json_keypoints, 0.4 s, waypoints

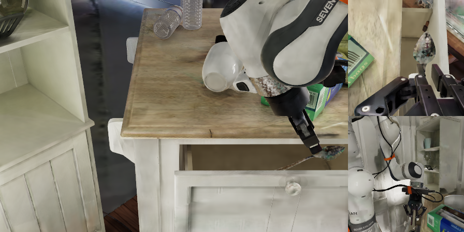R 221 -132 -7, -41 -35 -84, -66 75 1, 18. Camera 20 538 485, 54 -63 -55, -76 -65 0
{"arm": {"points": [270.0, -90.3, 94.3, 233.5, -146.0, -7.3, 208.7, -117.8, -6.9]}}

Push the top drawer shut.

{"arm": {"points": [268.5, -95.1, 94.6, 233.5, -152.4, -7.1, 206.1, -120.5, -7.0]}}
